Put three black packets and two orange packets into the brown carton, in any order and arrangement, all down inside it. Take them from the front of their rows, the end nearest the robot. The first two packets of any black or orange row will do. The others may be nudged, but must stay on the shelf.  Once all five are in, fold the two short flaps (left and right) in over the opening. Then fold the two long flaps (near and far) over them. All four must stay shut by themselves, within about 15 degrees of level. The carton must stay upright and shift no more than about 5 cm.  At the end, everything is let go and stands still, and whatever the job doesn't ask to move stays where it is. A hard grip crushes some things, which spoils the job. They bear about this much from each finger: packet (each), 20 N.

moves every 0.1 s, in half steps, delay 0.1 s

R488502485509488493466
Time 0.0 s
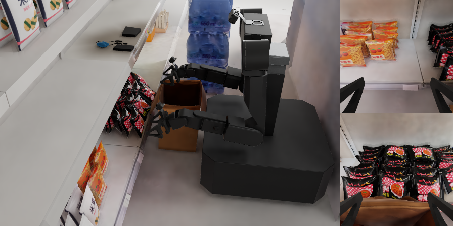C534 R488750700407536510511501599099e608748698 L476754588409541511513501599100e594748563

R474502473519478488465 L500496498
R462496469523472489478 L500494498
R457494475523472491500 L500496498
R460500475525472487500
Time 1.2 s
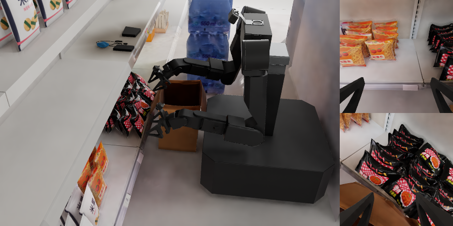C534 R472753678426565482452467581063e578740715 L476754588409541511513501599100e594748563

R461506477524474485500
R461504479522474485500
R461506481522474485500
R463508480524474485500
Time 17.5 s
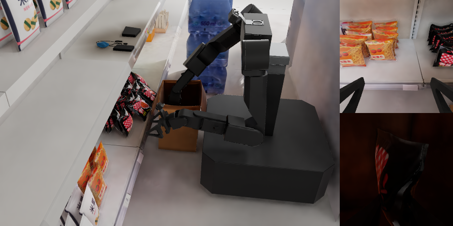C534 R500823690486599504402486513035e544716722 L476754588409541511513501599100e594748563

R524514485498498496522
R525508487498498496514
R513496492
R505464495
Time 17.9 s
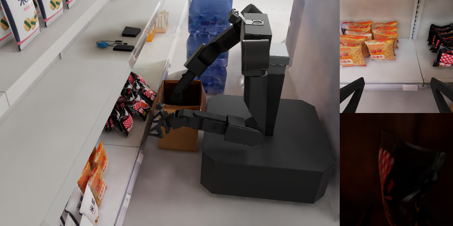C534 R503824689487599503402487513056e545717723 L476754588409541511513501599100e594748563

R505436493
R498400500
R490376499497500504500
R477358491493498507500
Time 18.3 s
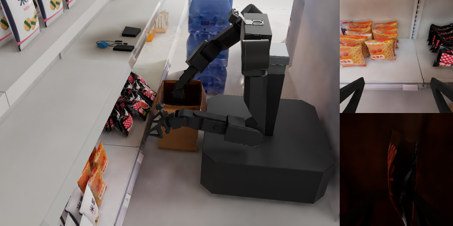C534 R508815689492600505401491513056e547713730 L476754588409541511513501599100e594748563

R476356487493496509500
R483360490495496509500e523454557
R491362491495498507500e525458551
R491364491493500507500
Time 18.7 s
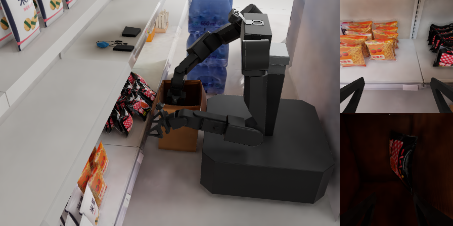C534 R508788689492600504401492514056e551704742 L476754588409541511513501599100e594748563

R489364495495496509500
R482362498497496510500
R484364498497498508500
R466392486496496513500
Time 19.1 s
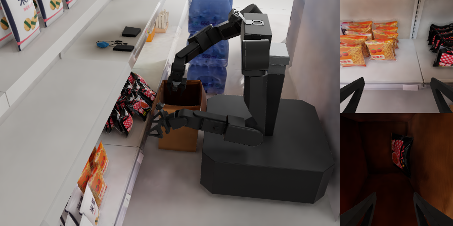C534 R508765688493600503401492514056e552696748 L476754588409541511513501599100e594748563

R445418481496496517500
R432454472498496516500e457470481
R424478459496496515500e448480468
R421494466500496514500
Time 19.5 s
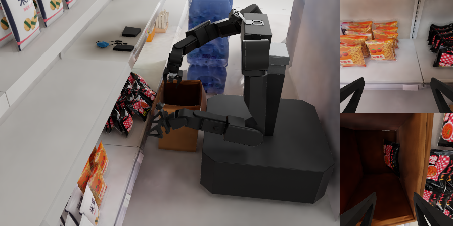C534 R497756683483599500402483511056e547691747 L476754588409541511513501599100e594748563

R424506473500500512500
R424506475500500512500
R420502474500500514500
R444494485501500508500
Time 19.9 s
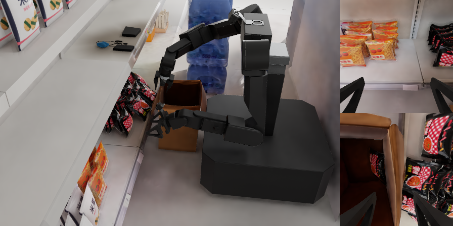C534 R484758676475597498404475510056e540692739 L476754588409541511513501599100e594748563

R446496487501500508500
R433498482500500512500
R422500470500498512500
R445496479499498508500
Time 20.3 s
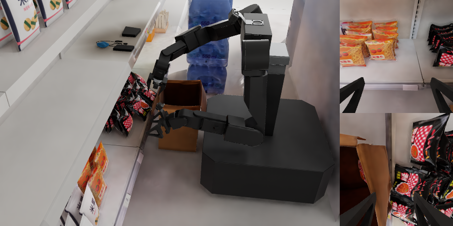C534 R476760672471596497405471509056e535693734 L476754588409541511513501599100e594748563

R444496487501502510500
R434500486502500512500
R422500474500500512500
R443490477499500510500
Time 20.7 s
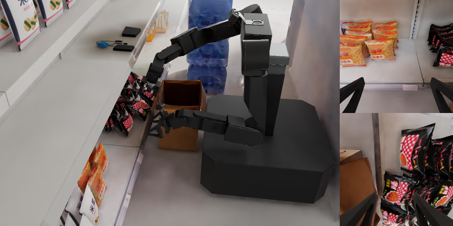C534 R466762667465594495407465508056e530693726 L476754588409541511513501599100e594748563

R446500487501500510500
R436514488502500512500
R438514488501502510500
R443520481499500510500
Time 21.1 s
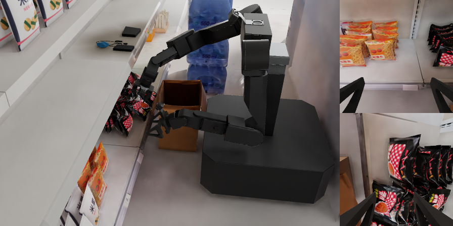C534 R456765662459591494409460507056e525693717 L476754588409541511513501599100e594748563

R444534491500500512500
R460528505503502508500
R477538507502502504500
R479546507501500506500
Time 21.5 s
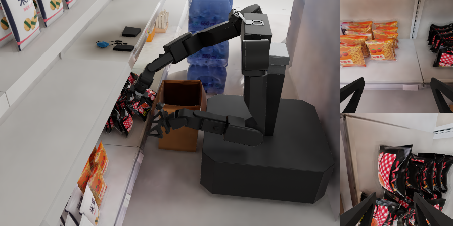C534 R447771658452588491412453506056e521694707 L476754588409541511513501599100e594748563

R487554506502502504500
R501540504e505524479
R503534506502502500500
R494526501
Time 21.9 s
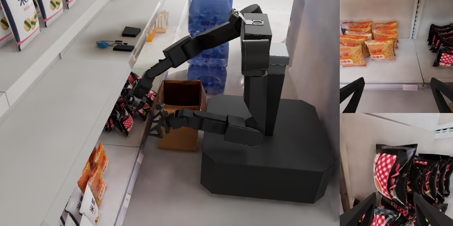C534 R445779659451587493413451504056e521696702 L476754588409541511513501599100e594748563

R492524501498502502500
R494522499
R499524504500500502500
R501524506
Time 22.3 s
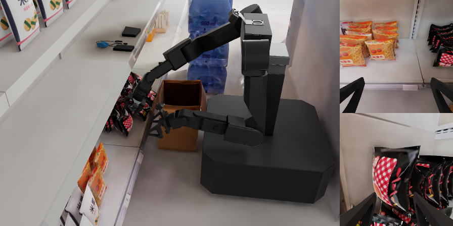C534 R443782658449586491414449506056e521698699 L476754588409541511513501599100e594748563

R502522504
R500520500
R498516500
R500512502
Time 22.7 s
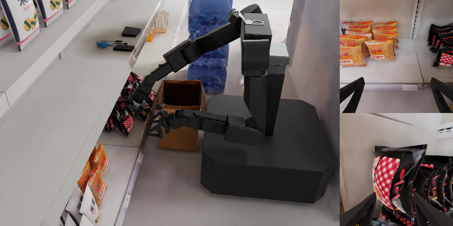C534 R443786658449585491414449506056e521699696 L476754588409541511513501599100e594748563

R502508504
R502506504
R502504502
R502504502
R502504502
R502504502
R502504502
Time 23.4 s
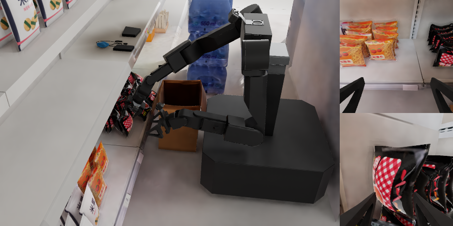C534 R443787659449586492414449506056e521700695 L476754588409541511513501599100e594748563

hold
hold
hold
R491512507499500508521
R484526514500502514521
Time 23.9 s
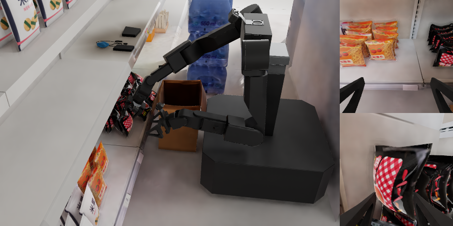C534 R442787659447585491415448506061e521700695 L476754588409541511513501599100e594748563

R489540522501504510512
R488544520501502510500
R502530518504504499500
R523526519504506485500
